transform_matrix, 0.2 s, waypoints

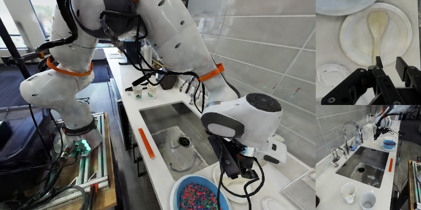R 572 -407 276, 25 -5 -97, 29 96 3, 29. Camera 159 -518 746, 33 75 -57, 93 -37 5
matrix: -0.924 0.286 0.252 0.572 0.283 0.958 -0.049 -0.407 -0.255 0.026 -0.967 0.276; gripper: 0.029

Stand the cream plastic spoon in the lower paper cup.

matrix: -0.935 0.255 0.247 0.577 0.247 0.967 -0.061 -0.418 -0.254 0.004 -0.967 0.264; gripper: 0.030
